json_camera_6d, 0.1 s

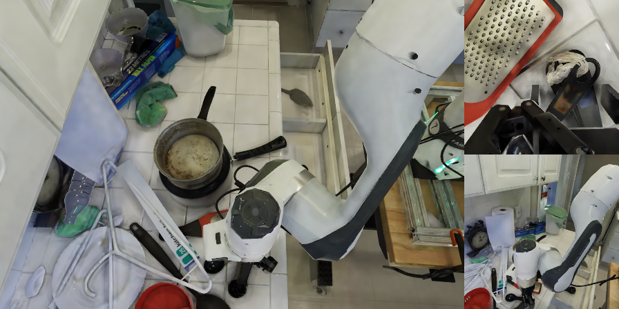R 33 239 714, 0 46 89, 79 55 -28, 65. Camera 755, 0 -46 -89
{"arm": {"position": [0.033, 0.239, 0.714], "rotation": [0.614, -0.700, 0.364, 0.789, 0.545, -0.282], "gripper": 0.065}}

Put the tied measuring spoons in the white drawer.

{"arm": {"position": [0.033, 0.239, 0.714], "rotation": [0.613, -0.702, 0.363, 0.790, 0.545, -0.281], "gripper": 0.061}}
